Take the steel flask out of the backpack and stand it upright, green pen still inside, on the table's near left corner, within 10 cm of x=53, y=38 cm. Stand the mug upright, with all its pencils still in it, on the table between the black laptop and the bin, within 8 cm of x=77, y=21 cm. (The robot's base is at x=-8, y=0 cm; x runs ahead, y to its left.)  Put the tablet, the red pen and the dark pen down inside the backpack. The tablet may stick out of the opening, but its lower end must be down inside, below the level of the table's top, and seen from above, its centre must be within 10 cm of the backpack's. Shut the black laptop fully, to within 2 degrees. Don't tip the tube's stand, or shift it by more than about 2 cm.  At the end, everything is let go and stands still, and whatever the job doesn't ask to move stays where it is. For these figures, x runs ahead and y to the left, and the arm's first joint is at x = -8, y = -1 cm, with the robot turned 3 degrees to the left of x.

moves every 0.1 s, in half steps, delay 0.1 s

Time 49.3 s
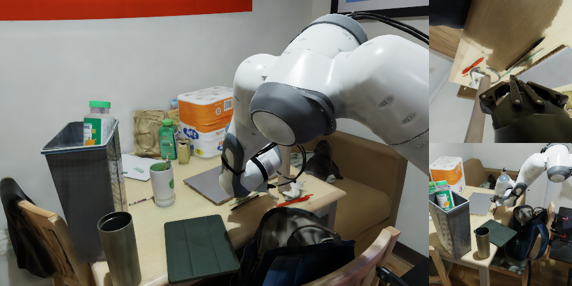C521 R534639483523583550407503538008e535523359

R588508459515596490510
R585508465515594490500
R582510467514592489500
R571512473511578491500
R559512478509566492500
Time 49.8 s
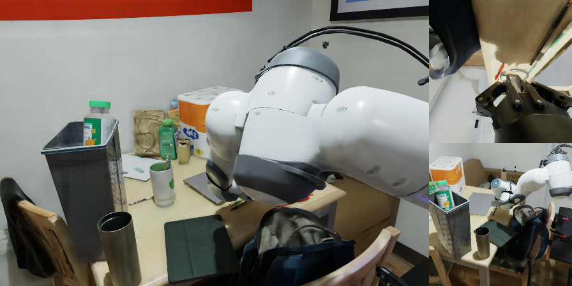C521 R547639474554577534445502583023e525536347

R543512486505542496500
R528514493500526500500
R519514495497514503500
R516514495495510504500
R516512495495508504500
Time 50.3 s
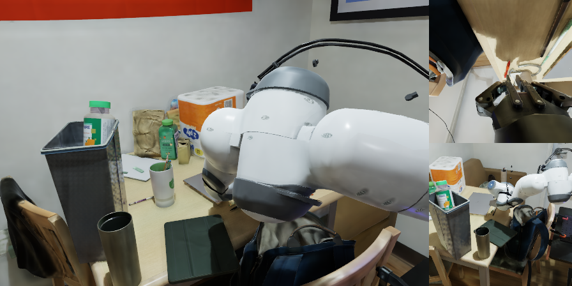C521 R552639473563573527462498593023e524542347

R516512495494508505500
R513510497495506504500
R506510498495504504500
R500508497
R495506494
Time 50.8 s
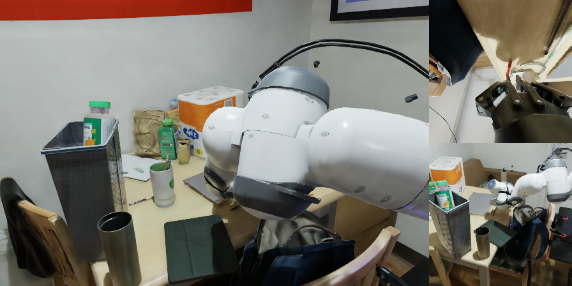C521 R555640473564573524466499594023e524542349

R492504493
R495500494
R496498495
R499496496
R499496496
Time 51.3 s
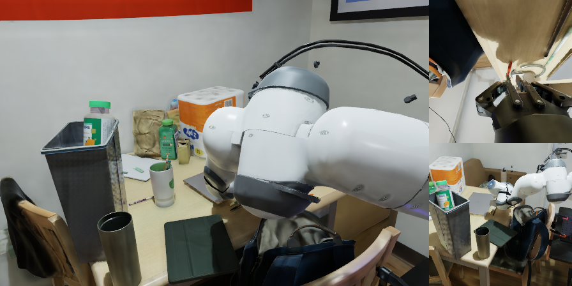C521 R554641472563574523466500594023e524542350

R502498496
R503500497
R505500496
R506500498
R504500499
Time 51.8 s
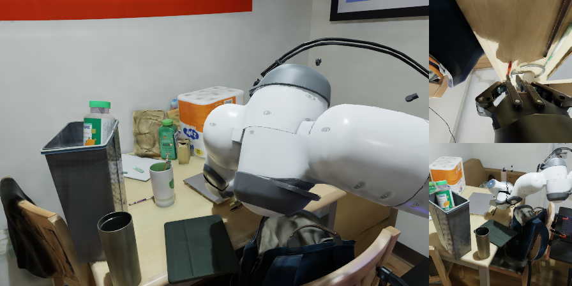C521 R553640472563575523466500594023e524541350

hold
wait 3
R503518503
R504536505
R509548508
R514554514
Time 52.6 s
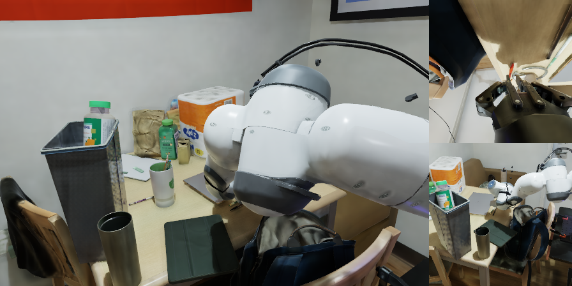C521 R554644470562575521466502594023e525541351

R516546520
R516540523506498495500
R512534524506498495500
R509530524506498495500
R506522523506498495500
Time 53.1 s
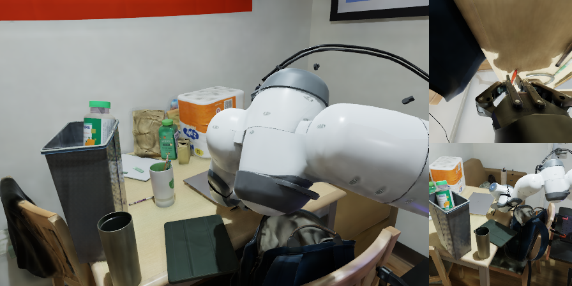C521 R556649470562576520466503594023e525543353

R505518525509500495500
R503514523509500495500
R503512523507500497500
R503512523507500497500
R505512522507500497500
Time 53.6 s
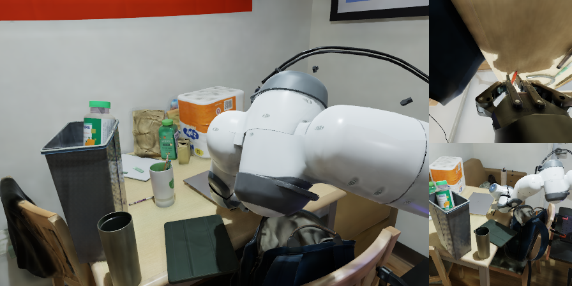C521 R556651471562576520466503594023e525544353

R505512519507500497500
R503510513507500497500
R501504507
R498498504
R497496500
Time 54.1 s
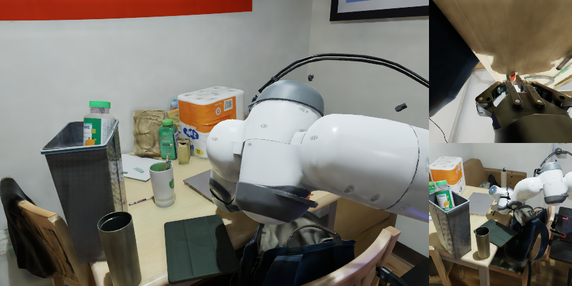C521 R557653473563574523465500594023e525548354

R497496497
R499496496
R499496496
R499496496
R499496496
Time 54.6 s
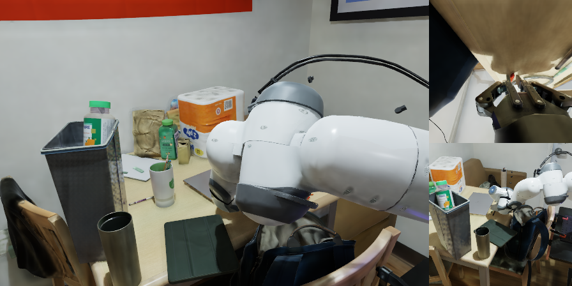C521 R557653474563574523466500594023e525548354

R499496496
R502496496
R505496496
R505498496
R505498496
R502498496497500500478
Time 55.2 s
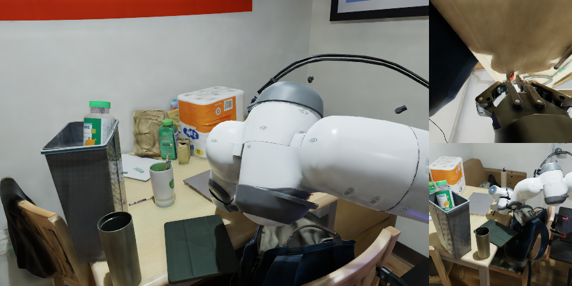C521 R557652474563574524465499594023e525548354

R500498497497500500478
R500498497497500500481
R500498497497500500491
R500498497497500500491
R500498497497500500491
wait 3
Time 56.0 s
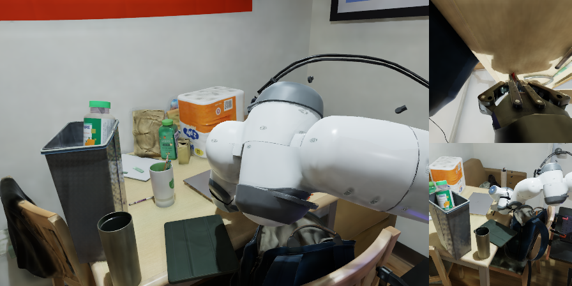C521 R557652473563574523466500594009e525548354

hold
hold
hold
R486474496
R478448492
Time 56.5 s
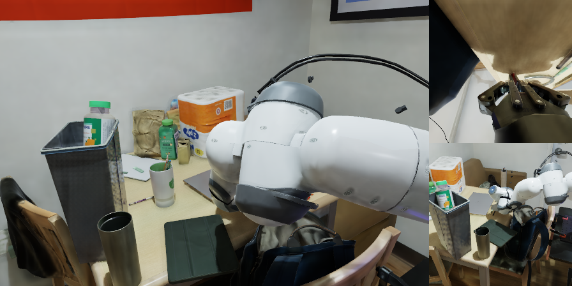C521 R557652473564574523466500594009e525547353

R465416469497498505491
R457396447493494511491
R455390403485490523491
R456390366478486530491
R457396339472484538491
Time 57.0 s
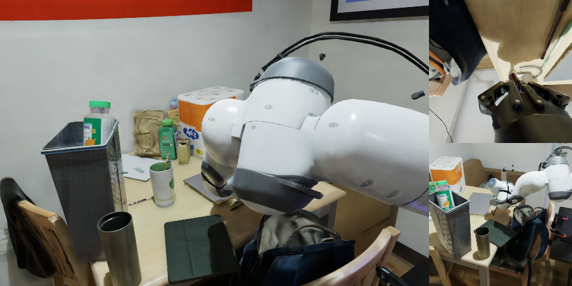C521 R549634466558578523461502592009e526532343

R457400326470482542491
R456402322467482545491
R454404323468482546491
R457404326464480550491
R457406329460478553491
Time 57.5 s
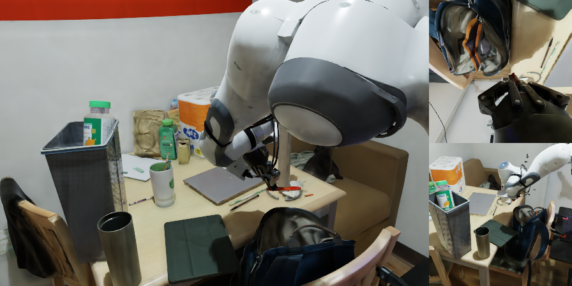C521 R541616441539591515452506587009e539505328

R473428362451474558491
R488450396442472562491
R511484447438470563491
R520498486446476557491
R513502510458482550491
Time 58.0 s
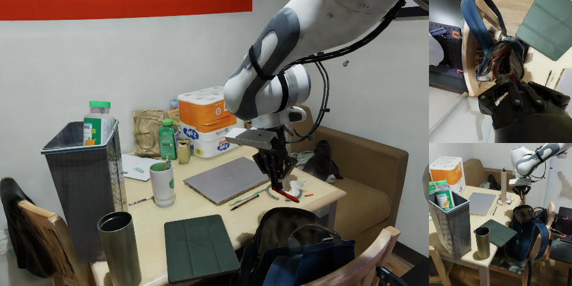C521 R541605419511599489434516574010e568483326

R508518519467486542491e523504585
R507534525477488535491e454528558
R511564520488494517491
R521594514
R526614510501500492491
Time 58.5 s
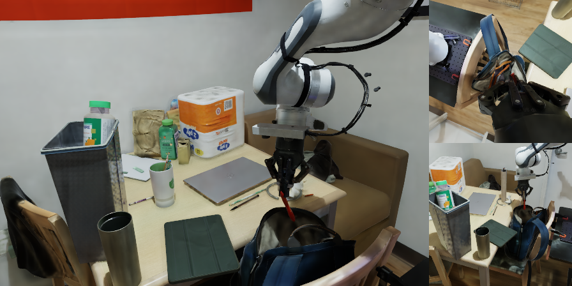C521 R544610418485593467424510564009e577482343

R530622509503500487491
R536624512506502488491
R541622516507504489491
R539610517508506491491
R538600518508506491491
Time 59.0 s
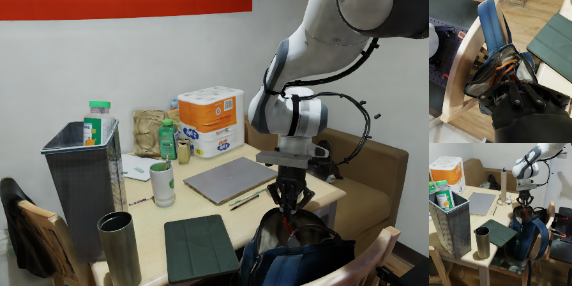C521 R546629414487592464422513562009e562489348

R536592519508506491491
R534590519507506492491e458548540
R532582518508506494491e465544539
R531574519508506494491
R529564520508506494491
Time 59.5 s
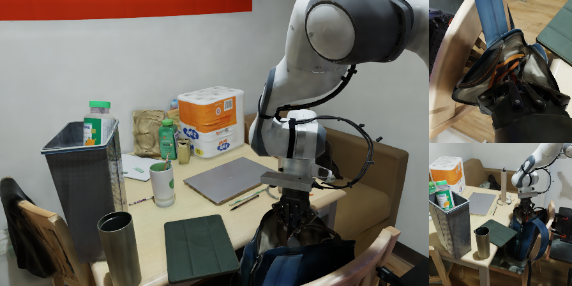C521 R549643413487593465422513562009e555496353

R528560519507506492491
R524548520507506492491
R523536522507506492491
R520526525508506494491
R520524525508506494491
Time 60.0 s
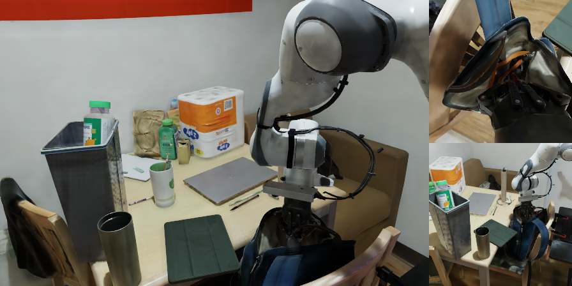C521 R551648412487593465423513562009e553499356

R520524525507506492491
R520524522507506492491
R518520519505504493491
R517518512503502495491
R515516506
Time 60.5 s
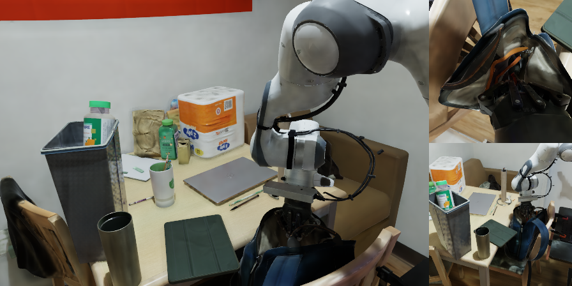C521 R551649415487594468424512564009e552500356

R514514501
R513512497
R513512497
R513512494
R513512494
R513510494
R513510494
R513510494
R513510494
R513510494
R513510494499500496514
R513510494499500496511
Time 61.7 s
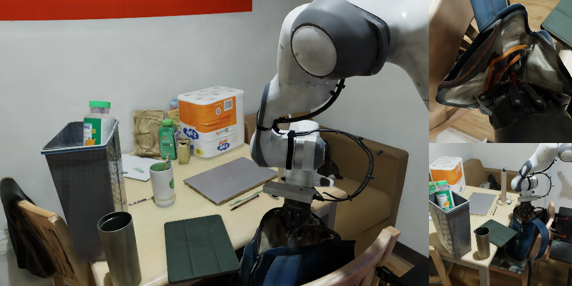C521 R551650416488594468424511564010e552500357

R513510494499500496510
R505504496
R490470503
R476438509
R465390518
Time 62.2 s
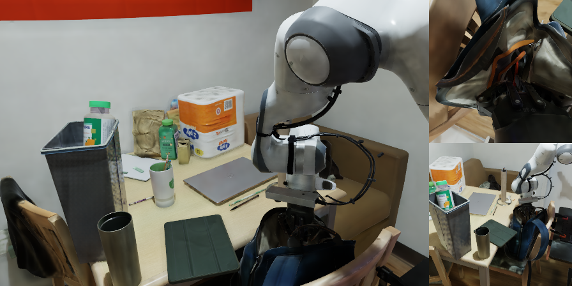C521 R555652415491594468424514564020e550502357

R454350517
R434336536504506499500
R418340554513508494500
R406380581524512485500e530462455
R401418601534512478500e485500469
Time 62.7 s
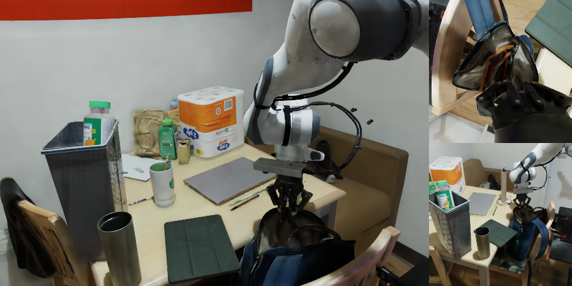C521 R546632426494597476425511565020e555494350

R404464619540514470500
R408496631545514463500
R415532639546514458500
R421558644546514455500
R425574643543512455500
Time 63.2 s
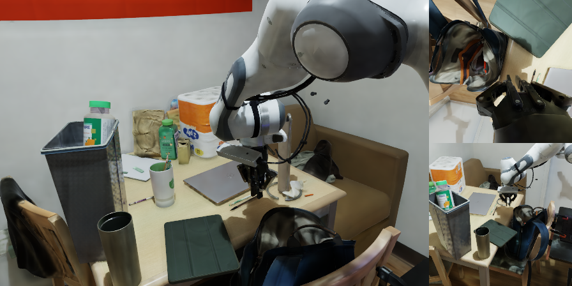C521 R528626447506600501432504573020e547501347

R428582643543512455500
R438570627537510463500
R446556611532508469500e445640540
R462528580522506480500e472588533
R473502553514504489500
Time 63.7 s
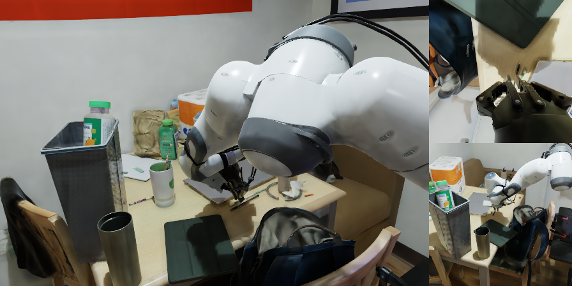C521 R517643468530593523437502578020e529528350

R481482534506502495500
R485470520
R486468511
R487472506
R489476499
